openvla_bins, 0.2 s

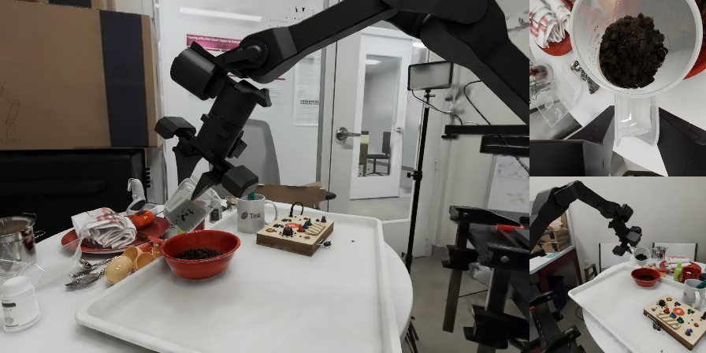R -132 21 480, -51 78 35, 77 60 -21, 22. Camera 301, 1 -98 -18

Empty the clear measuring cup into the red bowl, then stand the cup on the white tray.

111 131 134 120 136 137 0
